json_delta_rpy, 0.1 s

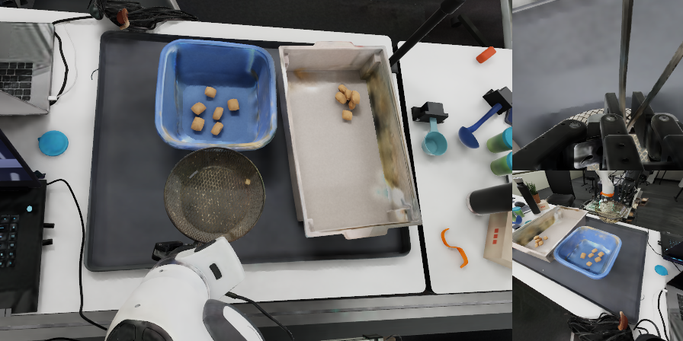R 306 205 194, 27 -13 -95, 30 95 -5, 14. Camera 299 200 855, 23 -16 -96, -3 -99 16

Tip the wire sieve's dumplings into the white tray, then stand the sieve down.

{"arm": {"position": {"x": -2.3, "y": 7.9, "z": -10.5}, "rotation": {"roll": -0.1, "pitch": -0.5, "yaw": -1.9}, "grip": 0.00}}
